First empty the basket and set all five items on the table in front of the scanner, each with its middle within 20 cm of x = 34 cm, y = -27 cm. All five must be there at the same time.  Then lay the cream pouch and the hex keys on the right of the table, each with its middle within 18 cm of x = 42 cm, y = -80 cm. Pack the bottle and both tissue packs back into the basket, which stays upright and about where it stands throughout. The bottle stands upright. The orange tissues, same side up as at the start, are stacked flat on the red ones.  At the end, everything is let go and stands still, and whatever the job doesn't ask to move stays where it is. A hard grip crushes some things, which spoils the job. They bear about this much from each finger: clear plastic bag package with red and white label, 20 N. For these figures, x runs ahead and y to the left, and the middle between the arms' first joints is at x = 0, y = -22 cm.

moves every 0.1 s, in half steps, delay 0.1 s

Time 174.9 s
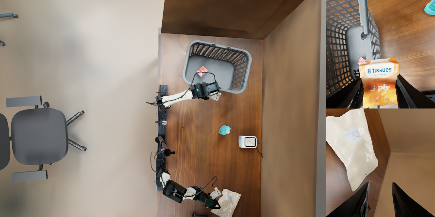C588 R615971084574542448527410465036 L588926291541591510474522406050

L512466578495466488500
L510476580493464488500
L508484578494462490500
L509500570492460490500
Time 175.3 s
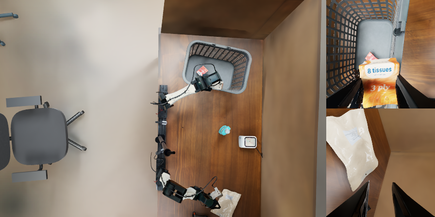C588 R615971084574542448527410465036 L590926305538591516494519402050

L511512566492460490500
L509528558490460492500
L504544552488460497500
L502562544486462501500
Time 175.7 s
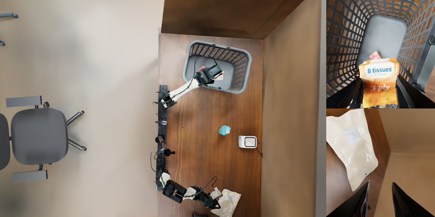C588 R615971084574542448527410465036 L592932315536591519515515402050

L502568540486462501500
L498564534486464501500
L497562532488464501500
L497564532488464501500
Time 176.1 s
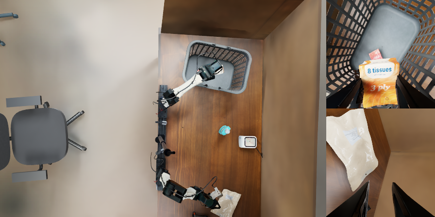C588 R615971084574542448527410465036 L593945322529594519532509406050

L497568532488464501500
L497572530488466501500
L497572528490468500500
L495572526490468500500
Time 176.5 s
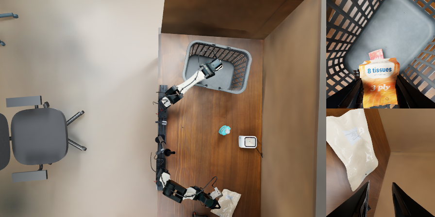C588 R615971084574542448527410465036 L594959327524596518547505412050

L495572522492472498500
L495574520492474498500
L495572516492476498500
L495544512494482498500
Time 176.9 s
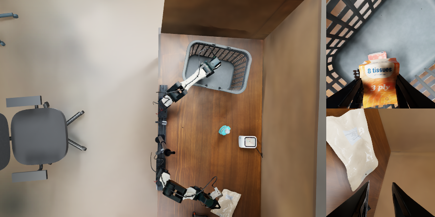C588 R615971084574542448527410465036 L594973330520596517558502419050

L494538506496488498500
L498532508500492496500
L496536506500494496500
L494534504
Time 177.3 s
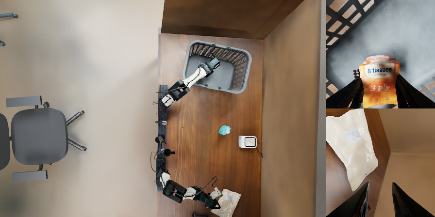C588 R615971084574542448527410465036 L594981330519597517562501422050

L496524504
L498516504
L498512504500496498500
L498512504
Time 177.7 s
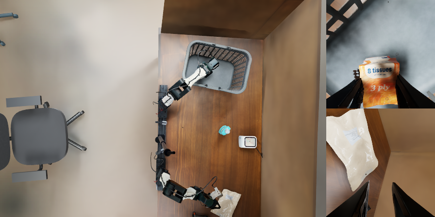C588 R615971084574542448527410465036 L593985330519597517563501422050

L498512506
L498512504
L498508504
L498502504
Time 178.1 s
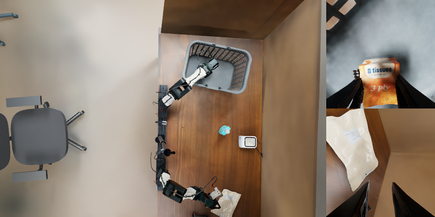C588 R615971084574542448527410465036 L593988331518597517563501422050

L498498504
L498498504
L498498504
L498498502
hold
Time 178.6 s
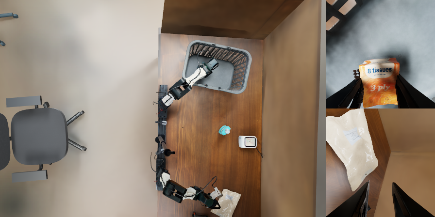C588 R615971084574542448527410465036 L593988331519597517563501423050

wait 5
L500496500
L500496500
L500496500
hold
L500496500
hold
hold
hold
L500498500500500500530
L500498500500500500530
